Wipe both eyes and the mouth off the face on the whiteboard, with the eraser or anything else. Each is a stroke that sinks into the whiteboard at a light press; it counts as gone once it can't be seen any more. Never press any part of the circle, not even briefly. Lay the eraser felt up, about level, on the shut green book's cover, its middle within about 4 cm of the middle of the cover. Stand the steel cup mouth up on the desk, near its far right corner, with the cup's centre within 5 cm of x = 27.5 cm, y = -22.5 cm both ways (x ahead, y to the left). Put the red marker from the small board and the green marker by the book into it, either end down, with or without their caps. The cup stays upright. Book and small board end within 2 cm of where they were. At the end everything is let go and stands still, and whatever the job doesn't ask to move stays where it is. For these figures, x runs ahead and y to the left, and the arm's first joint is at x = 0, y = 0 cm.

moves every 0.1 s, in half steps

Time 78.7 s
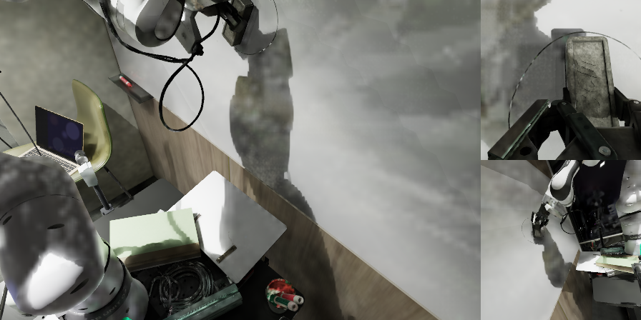C544 R499568445543555571442457569050e412513308

R456480425500496500490
R469484441
R475488447499496498490
R480492454499496498490
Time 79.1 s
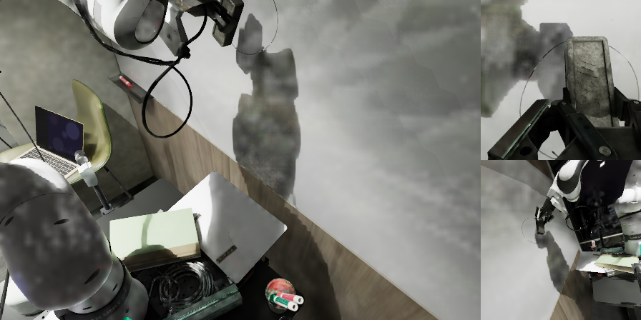C544 R492565436542555572441455568050e406515296

R484494459
R486494465499494498490
R488494468
R490494474
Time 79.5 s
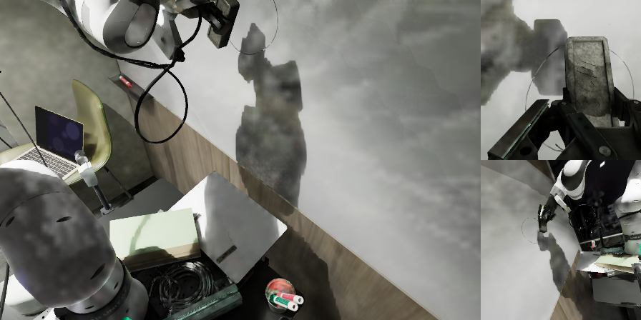C544 R490564431541554573440455567050e404517291

R491496478
R492496479
R492496479499496498490
R493496483
